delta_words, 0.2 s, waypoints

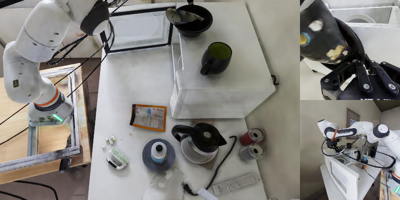R 194 598 799, 34 86 -39, 10 37 92, 13. Camera 960, 0 89 46, 100 0 0

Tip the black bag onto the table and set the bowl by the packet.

R left 7 up 29 near 2 tipaway 0 close 12
